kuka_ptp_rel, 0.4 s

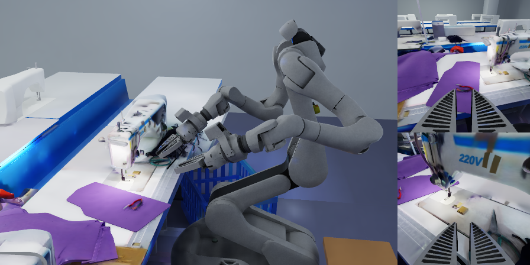R joints -70 -21 -28 -134 32 -65 -16, 516 47 69, 69 45 -56, 55 -84 0, 24. L joints 126 15 -62 -146 -41 41 -37, 360 423 182, 86 -19 -47, -22 -98 0, 29. Camera 110 1778 810, 13 -93 -34, -99 -14 0

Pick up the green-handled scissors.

R: PTP_REL {A1 -8.28, A2 -12.97, A3 13.70, A4 -2.02, A5 5.93, A6 8.10, A7 7.84}
R: GRIP(25.6)
L: GRIP(29.5)
